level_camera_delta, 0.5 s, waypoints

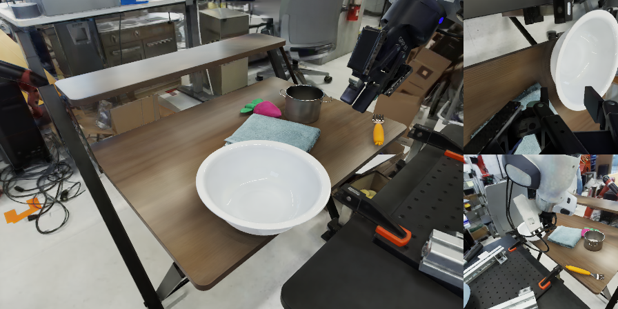R 197 212 431, -50 82 -28, -69 -57 -44, 42. Camera 374, -1 59 81, 100 1 0

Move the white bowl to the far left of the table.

R463546490495502502499
